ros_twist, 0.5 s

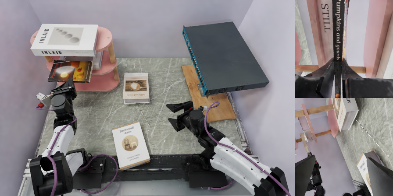R 224 -129 163, 81 40 -43, -39 -18 -90, 88. L 355 368 257, 94 33 -3, 4 -2 100, 12. Camera -179 8 966, 52 -2 -85, -2 -100 2

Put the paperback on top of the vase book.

right_twist: {linear: {x: 0.000, y: 0.000, z: 0.000}, angular: {x: 0.00, y: 0.00, z: 0.00}}
right_gripper: {position: 0.088}
left_twist: {linear: {x: 0.000, y: 0.001, z: 0.003}, angular: {x: 0.00, y: -0.01, z: 0.01}}
left_gripper: {position: 0.000}
